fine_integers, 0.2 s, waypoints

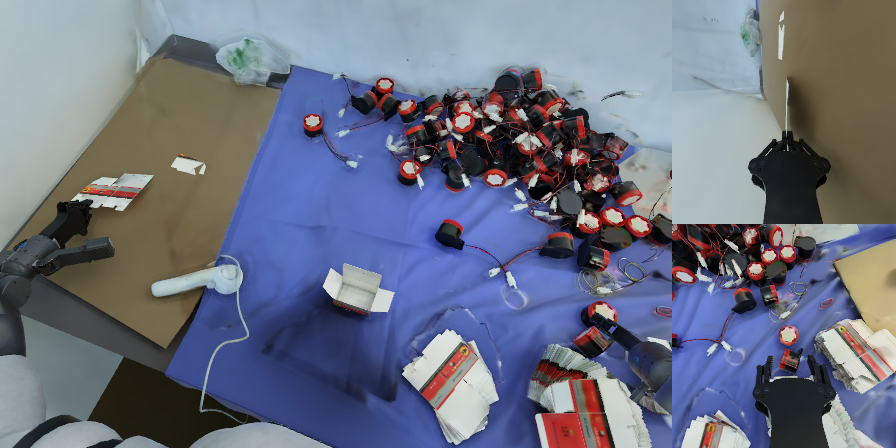R 443 -413 111, 57 -16 -81, -27 -96 0, 63. L 361 713 57, 93 17 -34, -33 -7 -94, 1. Camera 115 14 807, 45 16 -88, 34 -94 0
44320,-41336,11088,28810,-4014,9412,6328,36055,71328,5696,-15657,12902,-9143,110

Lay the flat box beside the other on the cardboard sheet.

44045,-41521,5487,28989,-5889,7145,6360,35350,71205,3725,-17784,14620,-7528,1990
